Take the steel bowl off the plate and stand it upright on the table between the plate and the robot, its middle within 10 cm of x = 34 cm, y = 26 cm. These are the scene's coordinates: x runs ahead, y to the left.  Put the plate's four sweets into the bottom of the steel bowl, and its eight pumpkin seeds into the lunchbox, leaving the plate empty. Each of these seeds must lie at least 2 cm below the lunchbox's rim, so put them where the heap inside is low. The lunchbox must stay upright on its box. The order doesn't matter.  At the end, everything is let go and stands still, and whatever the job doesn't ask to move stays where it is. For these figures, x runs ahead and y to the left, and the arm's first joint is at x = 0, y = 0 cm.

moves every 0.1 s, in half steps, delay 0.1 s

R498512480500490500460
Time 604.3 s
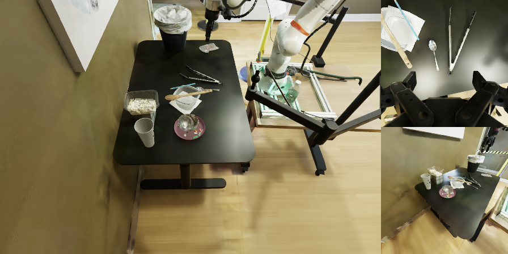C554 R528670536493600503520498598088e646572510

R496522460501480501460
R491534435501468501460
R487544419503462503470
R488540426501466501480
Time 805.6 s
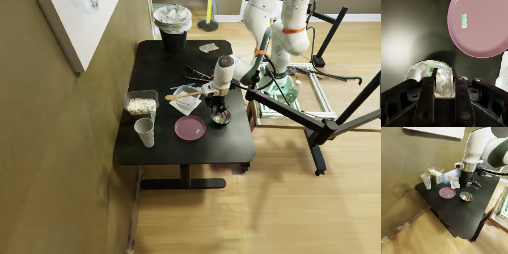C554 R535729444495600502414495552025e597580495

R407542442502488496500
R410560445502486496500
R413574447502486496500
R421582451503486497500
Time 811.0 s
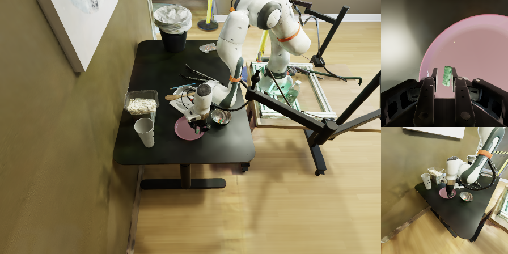C554 R514758432496600503407495537025e571606482

hold
hold
hold
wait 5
R501502504500500500475
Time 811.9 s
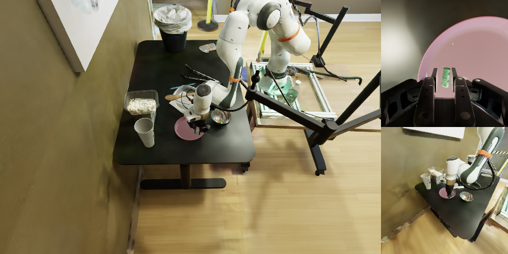C554 R513758432495600503407495537025e571606482

R498502507500500500475
R498504507500500500479
R500504506500500500488
R500504506499500499488
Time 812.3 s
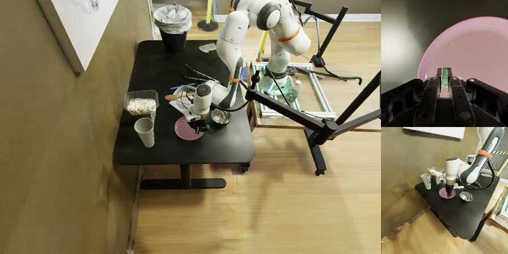C554 R513758432495600503407494537012e571606482

R500504506499500499488
R500504506
R500504506
R500504506
R500504506
R500502506
R501502504
R501504504
R501504504
R503504503
R503504503
R504492502
R504480502
R506446500
R506414500
R514372503501494499490
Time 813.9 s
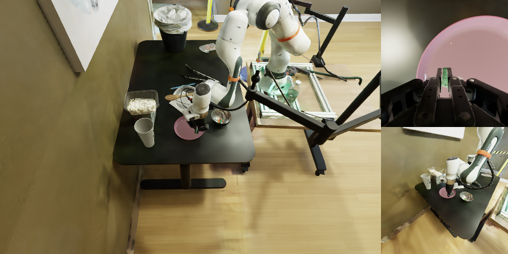C554 R512757433495600502408495538012e571605483

R525338507501492499490
R529362508501492499490
R554384526501492499490
R575410539500490497490
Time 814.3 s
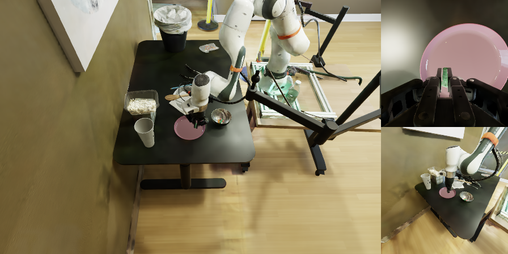C554 R511742433495600502407495536012e576597488

R593422550502488496490
R578434542500490497490
R581442545500490500490
R585450550500490500490
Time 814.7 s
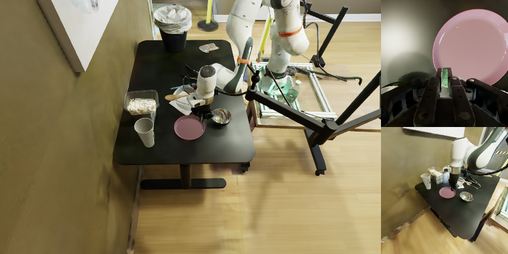C554 R519736438498600502405497531012e583589492

R594458554497488500490
R579460544499490501490
R579466547499490501490
R582470549499490501490
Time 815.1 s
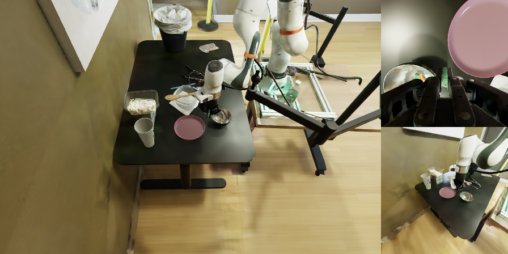C554 R529734445499600502404499527012e589584496

R589474554497490503490
R572474545498492504490
R562496543498490504490
R554518537498490504490
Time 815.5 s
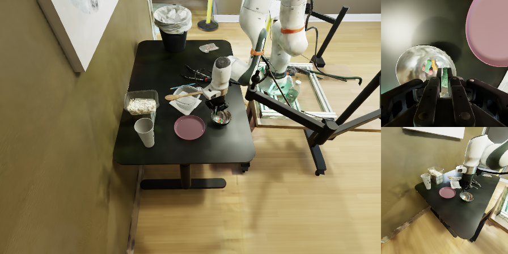C554 R540735451501600501403500523012e594581498

R551536534498488504490
R539532530500490503490
R526536516499492501490
R515534502499494501490
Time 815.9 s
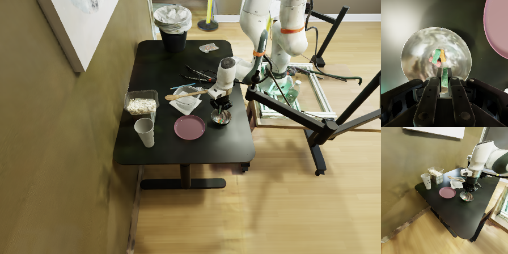C554 R546741456501600501402501518012e593582498

R509532495
R506528492500496503490
R502522490
R496510487
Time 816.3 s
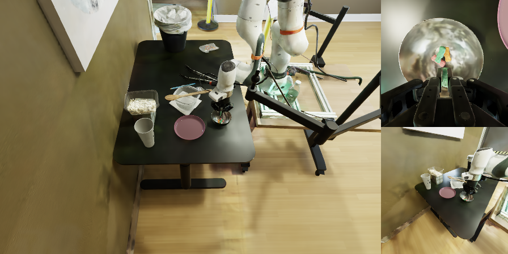C554 R548747458502600500401502515012e588585497

R493506487
R492504488498498504490
R492506488
R493508490
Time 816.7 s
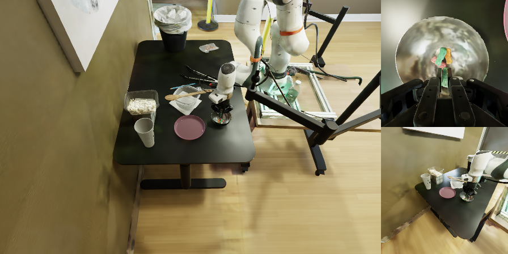C554 R549750458502600500401502514012e585587495

R495508488501498504490
R495502488
R495496486
R493490484
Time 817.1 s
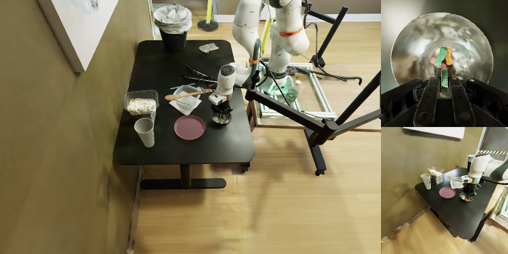C554 R549753458502600500401502513012e584589494

R493488487
R492486488
R493486490
R495488491
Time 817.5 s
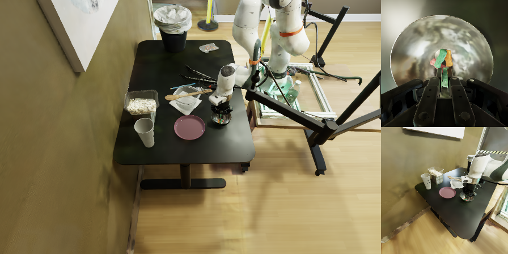C554 R548753458502600500401502513012e583589493

R497488494
R499490499
R499490501
R500492503
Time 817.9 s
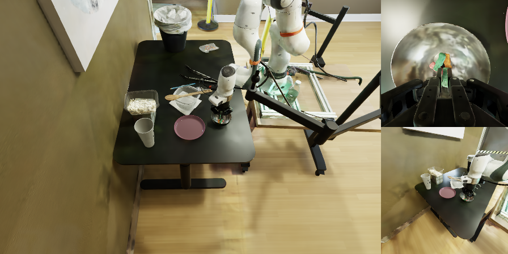C554 R548752456500600500401500513012e584589492

R501494504
R505498506
R508500506
R508500506
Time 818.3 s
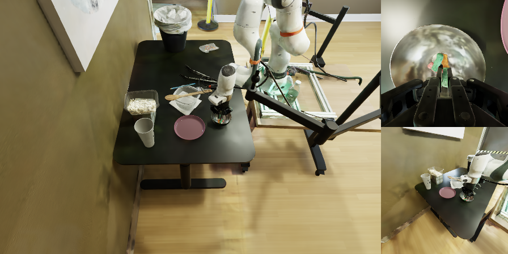C554 R547751456500600500401500513012e585588492

R504500504
hold
hold
hold
R500500500500500500514
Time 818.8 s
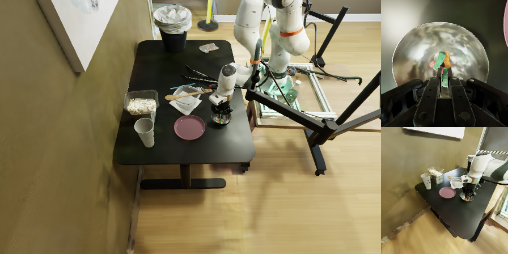C554 R548751456500600500401500513012e585588492

R501498501500500500509
R501480501500500500509
R500460500
R500428503
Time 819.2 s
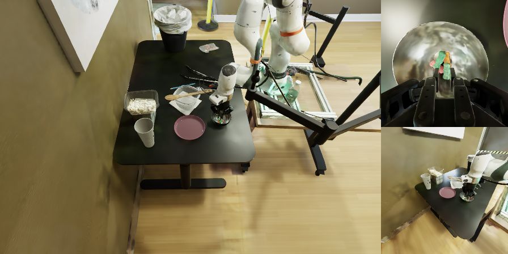C554 R548751457500600501401500513020e586587493

R500402506
R501382521499498499540
R504372537500496500540
R507378557500496500540
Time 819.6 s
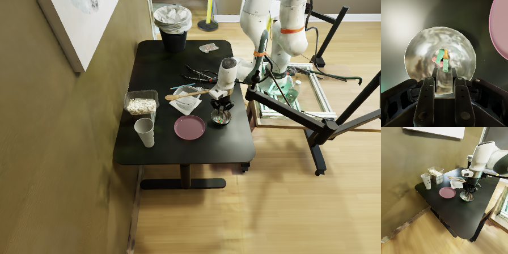C554 R547738456501600500401501514029e596580499

R509388568500496503540
R509412568500496503540
R509430563500496503536
R507456543500496503526
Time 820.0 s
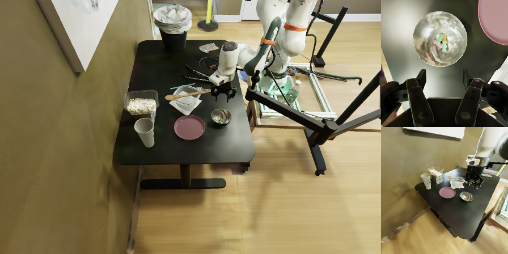C554 R548723465501600500401501514066e616573502

R505476523499496501517
R500490508499496501508
hold
R497500497
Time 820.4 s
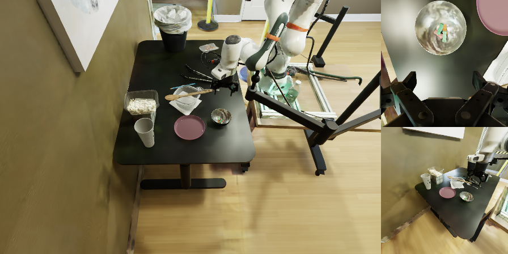C554 R549718469500600502401499514088e625571502

R496500496
R496500496
R496500496
R496500496
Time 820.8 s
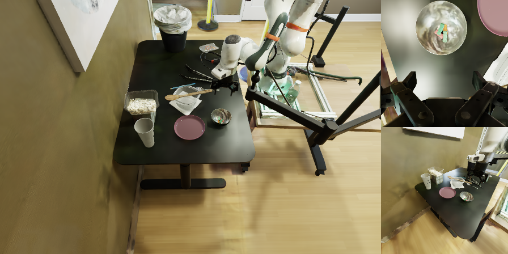C554 R549719470500600501401500513088e625571502

R496500496
R496500496
R496500496
R496500496
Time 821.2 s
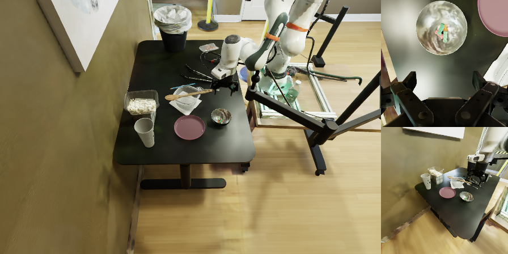C554 R549719470500600501401500512088e625571502

R496500496
R497502497
hold
hold
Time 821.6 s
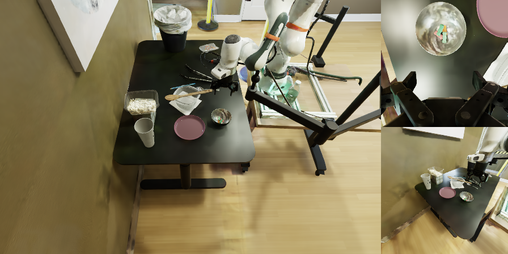C554 R549718469500600501401500512088e625572502

hold
hold
hold
hold
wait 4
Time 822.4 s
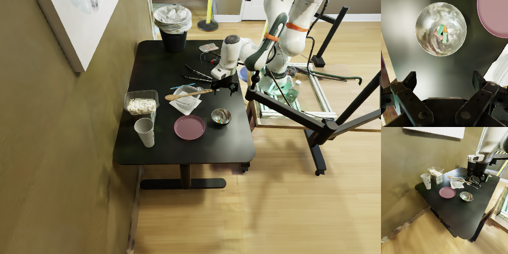C554 R549719469500600500401500512088e625572502

hold
hold
hold
hold
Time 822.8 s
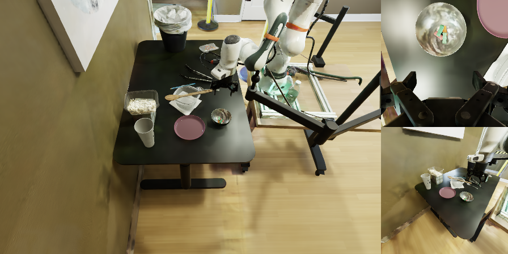C554 R548719469500600500401500512088e624572502

done
